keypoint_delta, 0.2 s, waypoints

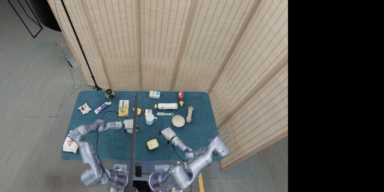R 161 1222 402, -38 88 -27, -59 -1 81, 84, tips -32 79 125, -43 150 130, -41 81 83, -52 85 62, -65 76 51. L -109 1273 507, -1 100 0, 96 1 29, 86, tips -17 75 135, -10 150 145, 11 77 95, 23 85 78, 40 86 69. Camera 1365, 0 83 56, 100 0 0

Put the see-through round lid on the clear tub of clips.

R500500500503500496497500503t500500500i500500500 L505503505475500493525500507t500500500
